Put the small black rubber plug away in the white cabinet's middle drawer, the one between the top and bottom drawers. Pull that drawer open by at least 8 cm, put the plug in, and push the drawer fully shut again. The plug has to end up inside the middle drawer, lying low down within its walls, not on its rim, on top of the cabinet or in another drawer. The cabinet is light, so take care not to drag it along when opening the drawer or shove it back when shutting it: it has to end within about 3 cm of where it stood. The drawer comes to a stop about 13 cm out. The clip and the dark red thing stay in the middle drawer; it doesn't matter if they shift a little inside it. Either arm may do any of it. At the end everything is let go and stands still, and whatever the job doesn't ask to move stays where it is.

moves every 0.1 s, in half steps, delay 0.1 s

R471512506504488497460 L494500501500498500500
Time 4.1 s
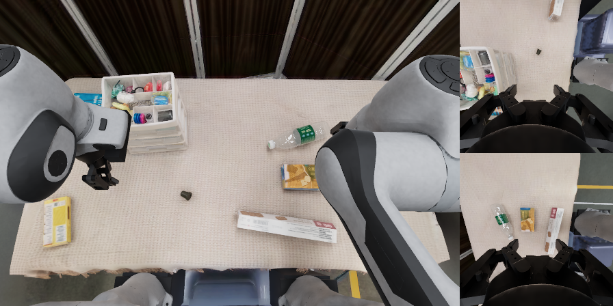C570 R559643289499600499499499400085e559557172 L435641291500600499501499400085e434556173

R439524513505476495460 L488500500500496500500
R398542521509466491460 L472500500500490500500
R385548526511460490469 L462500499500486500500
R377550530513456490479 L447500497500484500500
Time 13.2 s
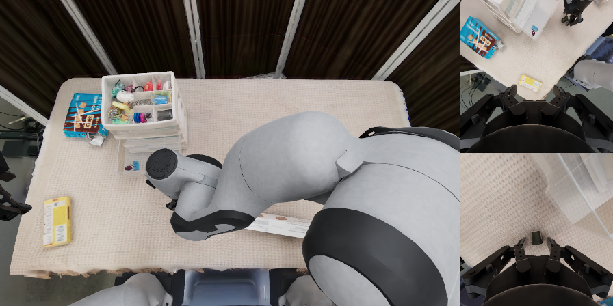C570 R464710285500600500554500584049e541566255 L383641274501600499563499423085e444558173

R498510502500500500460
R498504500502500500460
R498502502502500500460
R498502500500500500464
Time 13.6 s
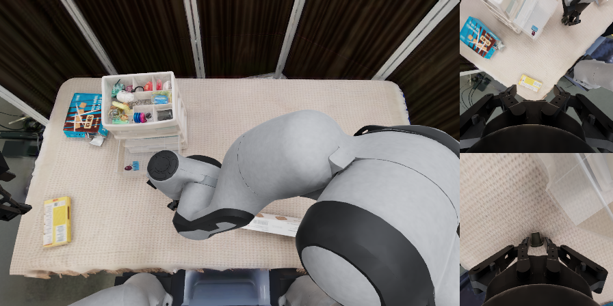C570 R464712286500600500554500584032e540567256 L383641274501600499563499423085e444558173

R500502500500500500472
R500502500500500500472
R500502500500500500472
R500476500
R500448500
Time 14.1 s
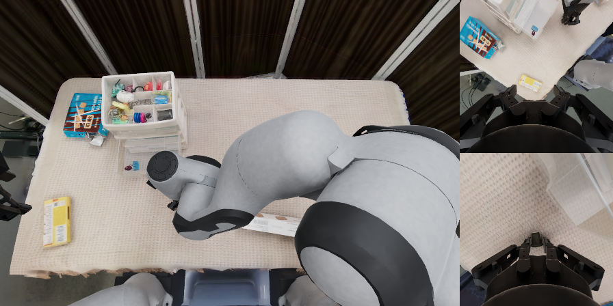C570 R463711286500600500554500584028e540566255 L383641274501600499563499423085e444558173

R502408500
R504392497
R501386504502512500490
R496388513505526503490
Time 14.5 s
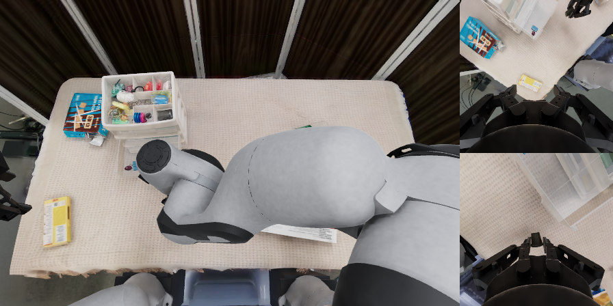C570 R463694287500600501555499583028e544558243 L383641274501600499563499423085e444558173

R489410524509540505490
R486432528511548507490
R475458536513550508490
R467466541513550508490
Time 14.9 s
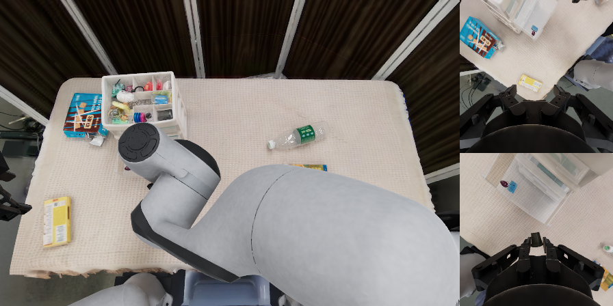C570 R460676292497600509578497563028e543553229 L383641274501600499563499423085e444558173

R446480544513552506490
R432490548513552506490
R417514558513550506490
R412528563513550506490
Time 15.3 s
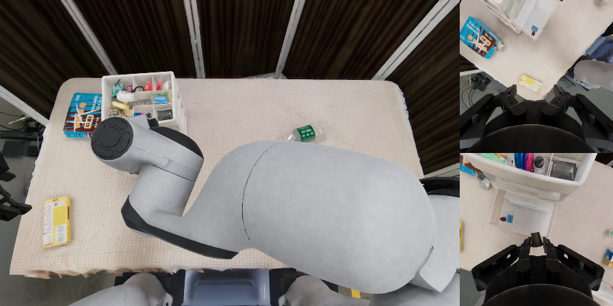C570 R449672302496598520596498529028e541556237 L383641274501600499563499423085e444558173

R435560554508532503490
R464580546506516499490
R494578531502506500490
R495560523
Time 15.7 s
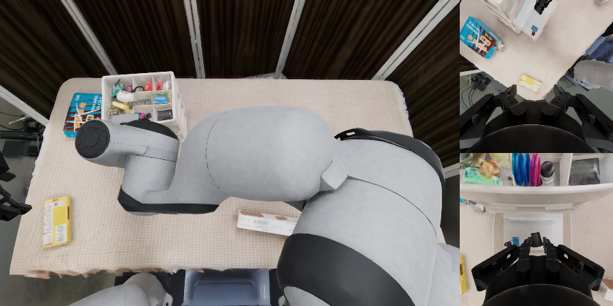C570 R438686312499597525600499509028e533567253 L383641274501600499563499423085e444558173

R495534507
R496520503
R498508498502500502515
R498502502502500502515
